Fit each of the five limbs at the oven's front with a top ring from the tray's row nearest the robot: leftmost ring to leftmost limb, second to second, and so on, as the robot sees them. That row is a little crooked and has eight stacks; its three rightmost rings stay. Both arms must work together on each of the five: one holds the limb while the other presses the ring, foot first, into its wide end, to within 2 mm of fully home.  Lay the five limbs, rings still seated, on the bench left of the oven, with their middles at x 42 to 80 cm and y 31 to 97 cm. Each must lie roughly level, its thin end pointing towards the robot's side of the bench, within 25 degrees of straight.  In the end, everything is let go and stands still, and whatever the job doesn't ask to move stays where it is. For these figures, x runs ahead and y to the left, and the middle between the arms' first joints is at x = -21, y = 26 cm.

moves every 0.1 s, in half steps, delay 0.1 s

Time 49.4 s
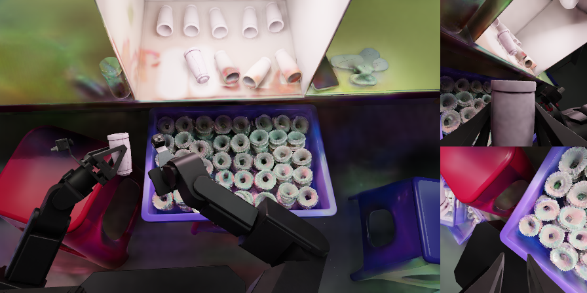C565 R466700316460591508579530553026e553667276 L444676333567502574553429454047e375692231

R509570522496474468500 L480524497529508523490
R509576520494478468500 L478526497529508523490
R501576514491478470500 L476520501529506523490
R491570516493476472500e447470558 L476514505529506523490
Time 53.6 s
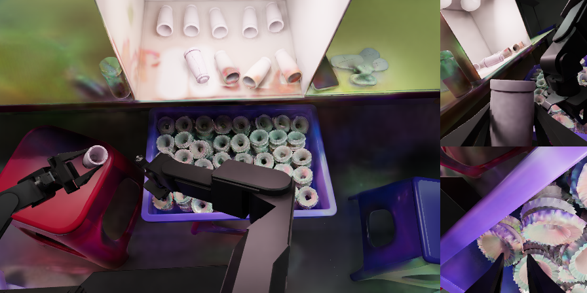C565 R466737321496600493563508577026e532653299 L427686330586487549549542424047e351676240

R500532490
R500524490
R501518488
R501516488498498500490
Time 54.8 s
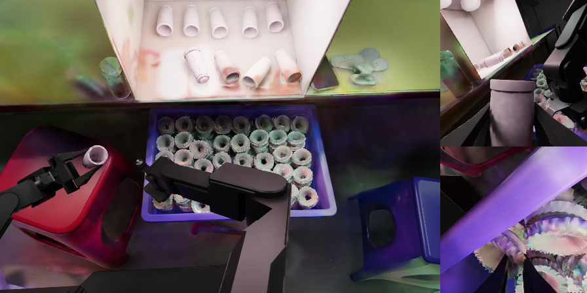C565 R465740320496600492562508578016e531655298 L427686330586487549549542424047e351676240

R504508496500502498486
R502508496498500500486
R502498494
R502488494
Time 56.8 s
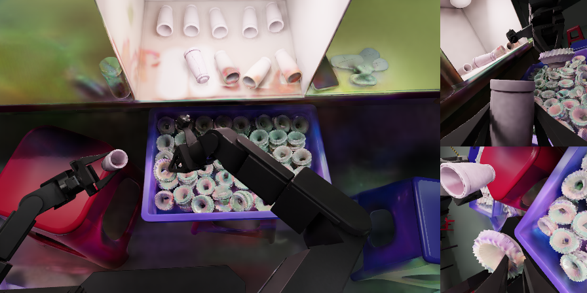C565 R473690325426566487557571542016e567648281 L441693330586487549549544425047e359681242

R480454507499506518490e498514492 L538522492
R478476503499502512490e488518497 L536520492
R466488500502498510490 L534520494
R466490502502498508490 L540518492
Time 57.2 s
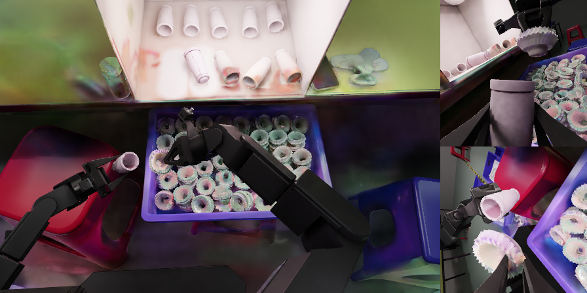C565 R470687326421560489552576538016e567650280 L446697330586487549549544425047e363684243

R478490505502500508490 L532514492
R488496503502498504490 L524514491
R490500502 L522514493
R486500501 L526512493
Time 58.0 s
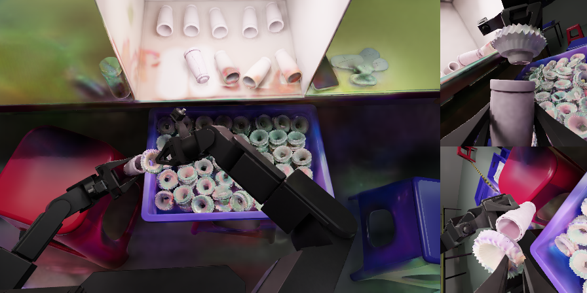C565 R466689328419558489550577540016e563653281 L452700330586488549549543424047e368686244

R492496498 L516506493
R492496498 L514506493
R492494498 L514504493
R494492498 L512504493
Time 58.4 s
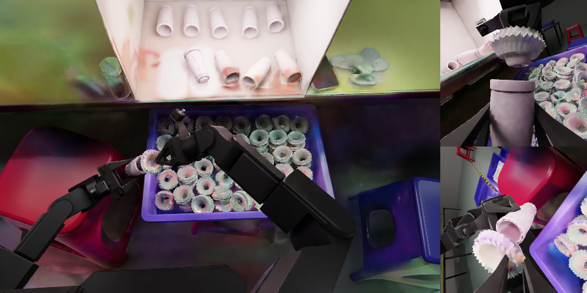C565 R466690328419558489550577540016e562653281 L453701330586488549549543424047e369686244

R494492498 L512504493
R494492498 L508500494
R496494498 L504502496
R498494500 L502502496
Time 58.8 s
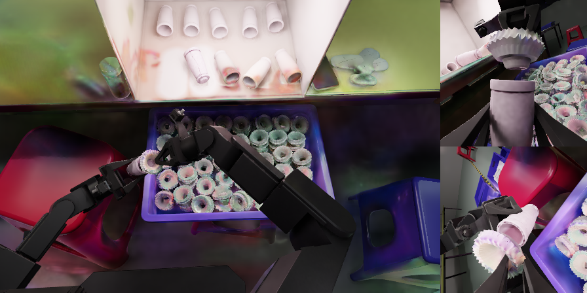C565 R465690328419557489549577540016e562653281 L454700330586487549549542424047e369687244

R498494500 L502502496
R498496500 L502502496
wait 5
R498502500502500502490
R496504500502498506490
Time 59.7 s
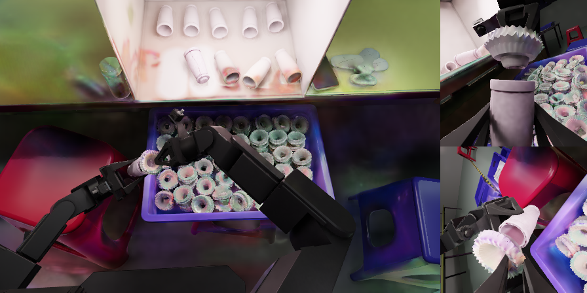C565 R465689328419557489548577541016e562653281 L454701329586487549549542424047e370687244

R494506502502498508490
R496512504500500508490
R500518502500502508490
R502516502
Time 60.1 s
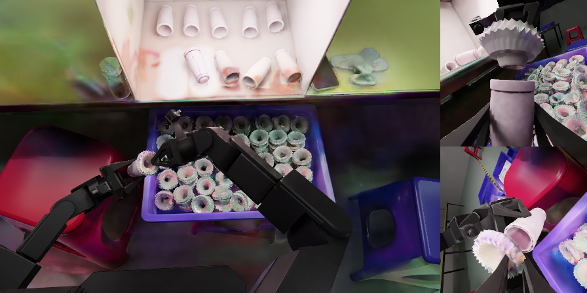C565 R463690327416553487542578545015e561655281 L454701329586487549549542424047e370687244

R504512504
R504504506
R504504506
R504504504
R504504504
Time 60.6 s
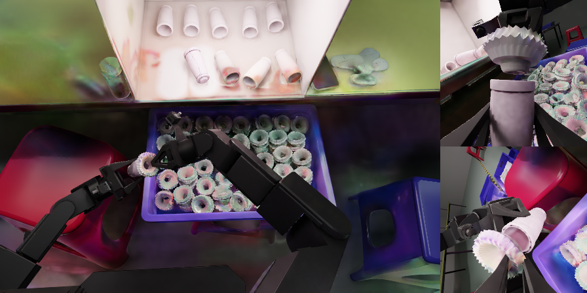C565 R463691327416552488542579544015e561655281 L454701329586487549549542424047e370687244

R504504502
R504504502
hold
hold
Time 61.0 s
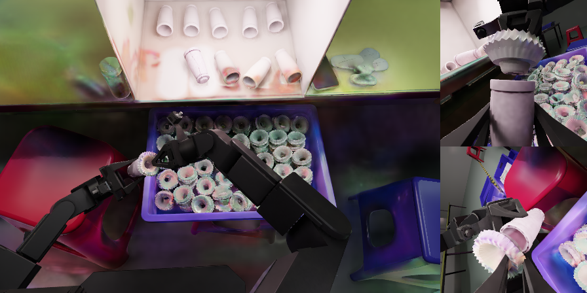C565 R463691327415552488543579544015e561656281 L454701329586487549549542424047e370687244

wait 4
R500504502
R498508504
R494512506
R490516504
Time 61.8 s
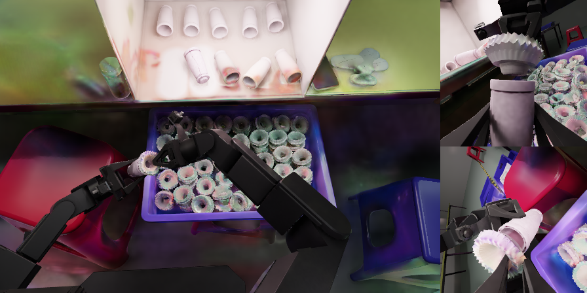C565 R463692328415552488543579544015e560656281 L454701329586487549549542424047e370687244

R488516501500498500490
R492516500500496500490
R494514500504492498490
R492512502506490496490
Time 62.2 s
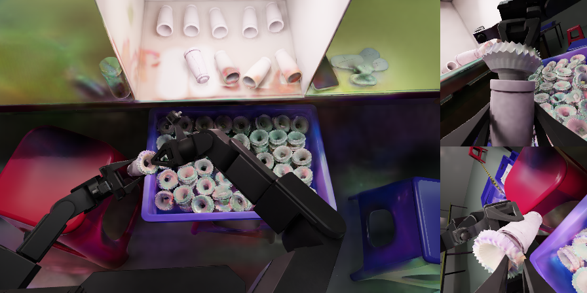C565 R462694329415551487540579546015e559657281 L454701330586487549550542424047e370687244

R494510504502496496490
R494510502498502498490
R494510498492510500490 L500494502
R494510498488518501490 L500494502
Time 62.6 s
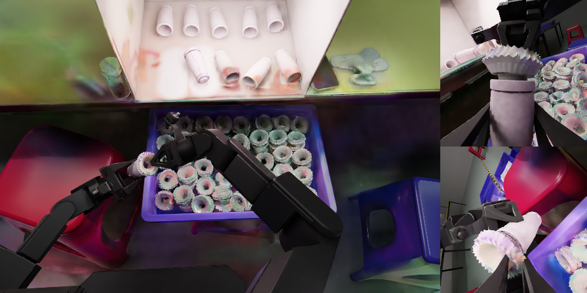C565 R461695329415552488542579545015e558658282 L454702330586489550550542424047e369687244

R494512498494508502490 L502492500
R494512494500496500490 L508488496
R498506500502494498490 L508490498
R498502500502494496490 L508490498
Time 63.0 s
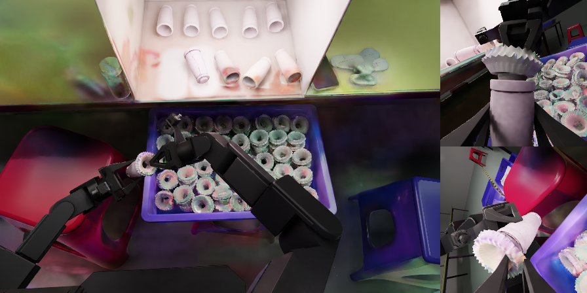C565 R461696329414549489541581543015e558659281 L453703330586489550550542424047e369687244

R502496500502496496490 L506492498
R506492498 L504494498
R506490498
R504490500
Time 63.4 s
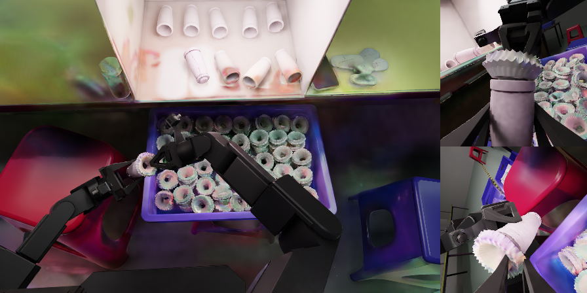C565 R461695329414550488541580543015e558659281 L454702329586488549550542424047e369687244

R504492500
R504494500
R504496500
R502496500
R502496500
R502496500
hold
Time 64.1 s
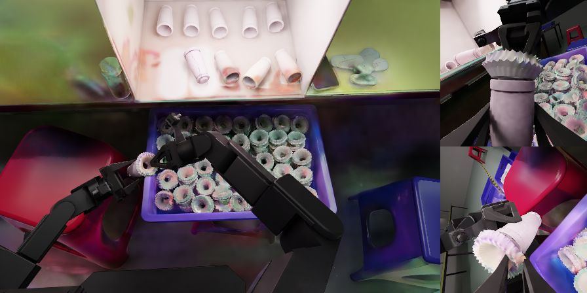C565 R461695328415551488541580544015e558658281 L454701329586487549550542424047e370687244

L498504502
L498504502
L498504500
L498506500
L498504502
L498504502
L498506500
R500500502500500500516 L498506500
R500500500500500500516 L498504500
R500500502500500500514 L498504502
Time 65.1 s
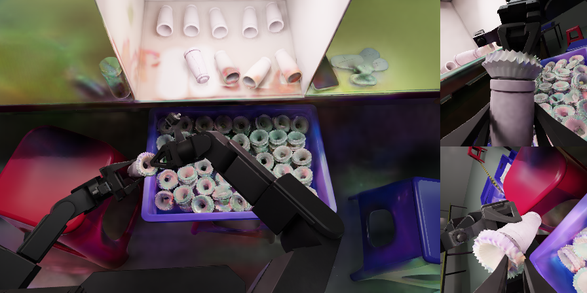C565 R461695328415551488542580544028e558658281 L455701329586487549549542424047e370687244

L496504502
L496504502
L496502502
L496502502
R508492500 L496502502
R514486501 L496502502
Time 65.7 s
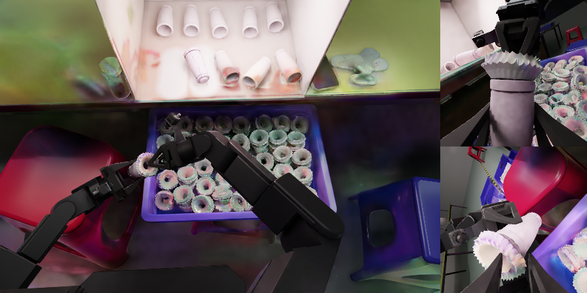C565 R462695328415551487542580544030e559657281 L455701329586487549549542424047e370687244

R538476508504504498500 L494500502
R553468513506506496500 L492498502498498502490
R563464525514510491527 L480486503490490502490
R560466535521514485527 L464470504486484501490
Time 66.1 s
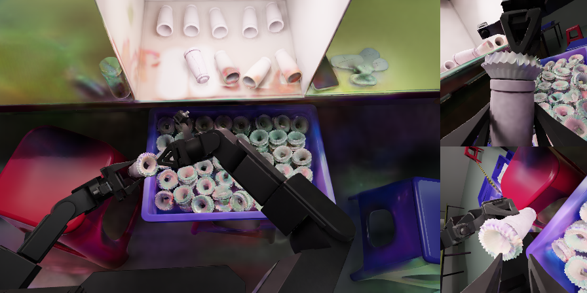C565 R471691330417555492547576545042e564653279 L454702330585492552551539423047e369687242

R552466541525516483514 L446448505486480501490
R548466544527516483500 L437442509480476501490
R544464548527516481500 L439434515482476501490
R542462552525516481500 L445434517484476501490
